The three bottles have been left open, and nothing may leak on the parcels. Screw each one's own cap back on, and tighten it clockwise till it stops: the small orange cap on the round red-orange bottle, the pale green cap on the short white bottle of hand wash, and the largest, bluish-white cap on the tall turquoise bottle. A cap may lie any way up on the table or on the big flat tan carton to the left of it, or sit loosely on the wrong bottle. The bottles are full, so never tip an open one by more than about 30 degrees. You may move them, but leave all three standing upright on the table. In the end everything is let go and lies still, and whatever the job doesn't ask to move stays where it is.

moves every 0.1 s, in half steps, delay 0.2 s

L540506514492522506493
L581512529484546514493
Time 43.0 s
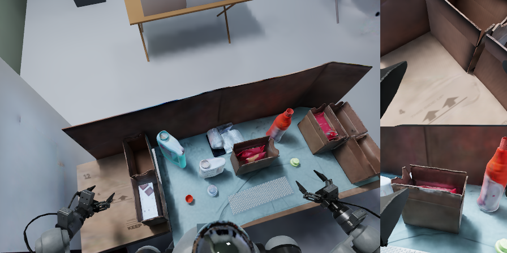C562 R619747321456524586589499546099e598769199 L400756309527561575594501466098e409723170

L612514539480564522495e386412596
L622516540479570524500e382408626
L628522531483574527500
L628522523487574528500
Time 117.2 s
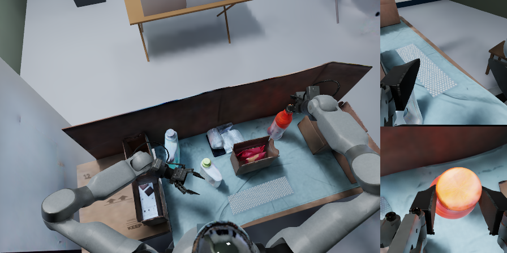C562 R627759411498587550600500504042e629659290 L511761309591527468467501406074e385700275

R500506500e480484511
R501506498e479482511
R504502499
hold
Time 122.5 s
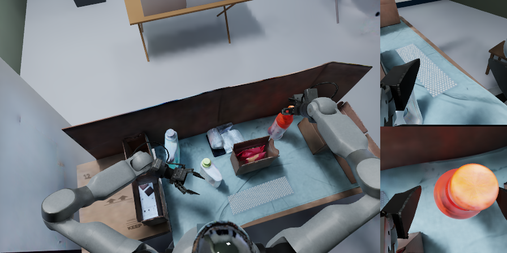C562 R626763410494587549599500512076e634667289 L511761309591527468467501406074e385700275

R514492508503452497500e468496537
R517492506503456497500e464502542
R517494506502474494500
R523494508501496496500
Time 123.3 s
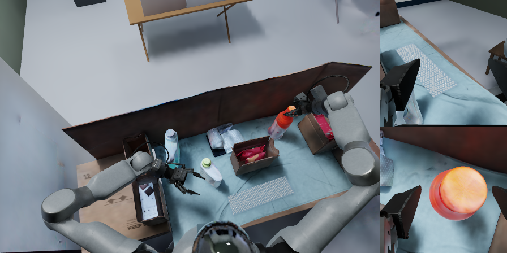C562 R627763411473587542585500553076e628667297 L511761309591527468467501406074e385700275

R501494504
R501496502
R501496502
hold
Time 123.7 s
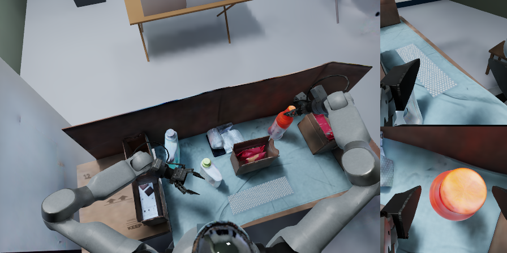C562 R627762411473587542585500553076e628667297 L511761309591527468467501406074e385700275

hold
hold
R504500501500500500460
R508500500500500500460
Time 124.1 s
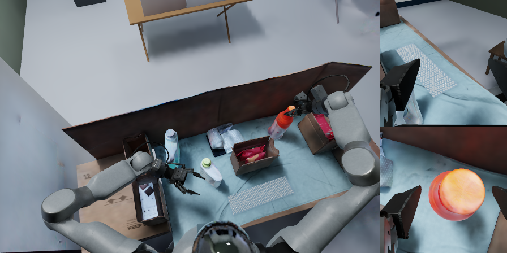C562 R627762411474587542585500553076e628667297 L511761309591527468467501406074e385700275

R504502499500500500460
R503504497500500500460
R501504496500500500460
R501504496500500500460
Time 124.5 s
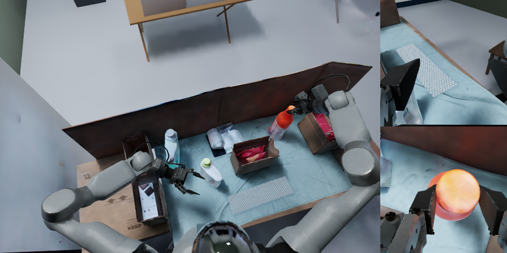C562 R628761412474586543584499554042e628667297 L511761309591527468467501406074e385700275

R501504496498500499460
R501504496
R503506497500520500490
R503506497500538500490
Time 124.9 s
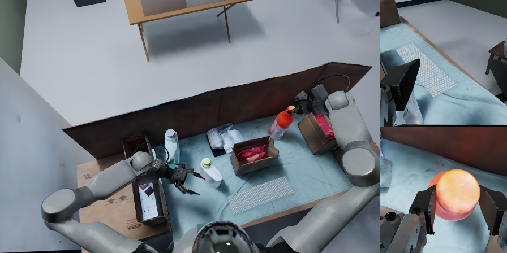C562 R628761411474586543584499554042e629667296 L511761309591527468467501406074e385700275

R498508493498548499490
R496508493498554501490e504474478
R496508491498554501490e493470488
R499508487496554499490
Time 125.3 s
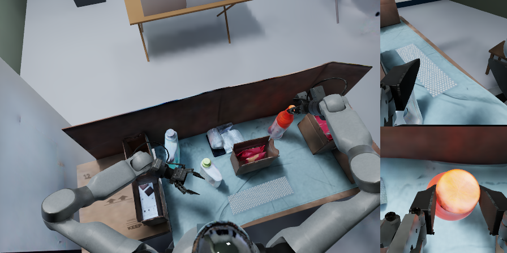C562 R629761412487586550597499526042e631664292 L511761309591527468467501406074e385700275

R497508489496550499490
R492508492498546499490
R491502494498524499490e474478514
R489498495e477478510
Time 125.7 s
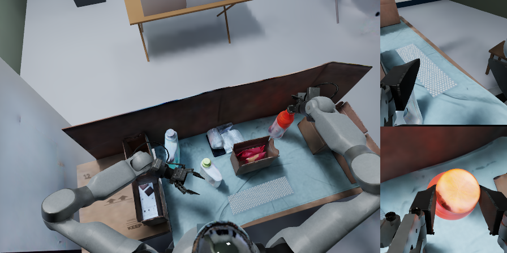C562 R630761412507586551599500486042e629660291 L511761309591527468467501406074e385700275

R499490496
R499482498
R498474501
R496466507
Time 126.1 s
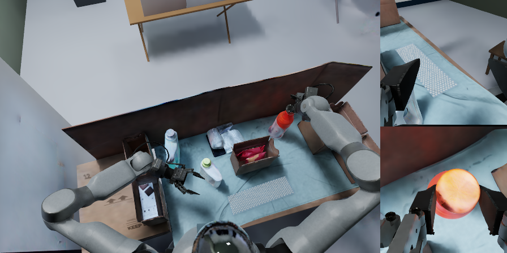C562 R630761411511587549598499480042e626657292 L511761309591527468467501406074e385700275

R496464514e484478498
R498464516e482476499
R500470516
R502476515
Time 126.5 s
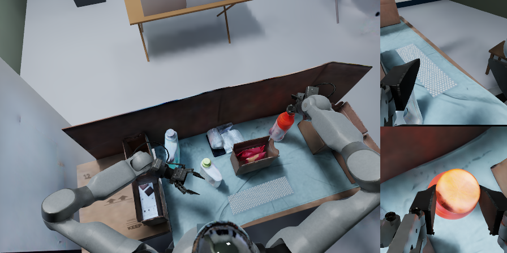C562 R629760409510588547598499480042e625655292 L511761309591527468467501406074e385700275

R500478515
R498478514
R498478514
R498482514
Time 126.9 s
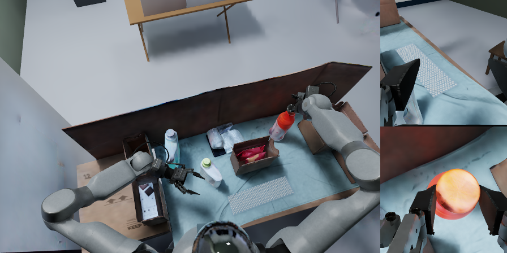C562 R629759409511588547598499480042e624654292 L511761309591527468467501406074e385700275

R497488510
R497494505
R498498501
hold
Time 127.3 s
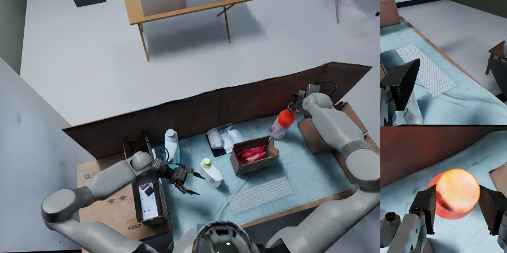C562 R630757411511587549598499480042e624654292 L511761309591527468467501406074e385700275

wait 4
R501500482500492500490 L470506494501486504523
R503500464500484500490 L441512487502472507523
R511504435500474500490 L421514477500462508517
R513508412498464499490e533476428 L419514471500460508505
